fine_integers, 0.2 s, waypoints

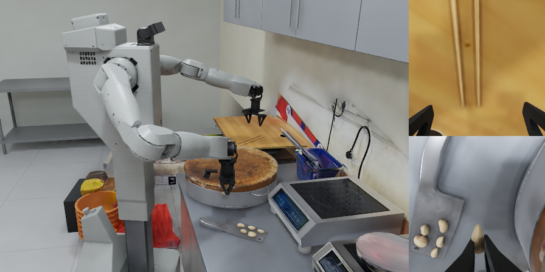R 491 -217 135, 0 1 -100, -5 100 1, 10. L 617 593 201, 0 -3 -100, -76 65 -2, 89. Camera 563 -1684 935, -11 93 -34, 99 12 0
49128,-21676,13535,-744,31354,161,953,61735,59253,20124,13102,-28361,425,8919

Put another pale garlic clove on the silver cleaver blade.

50461,-24797,11635,-511,31372,139,0,61735,59254,20125,13090,-28368,406,9000
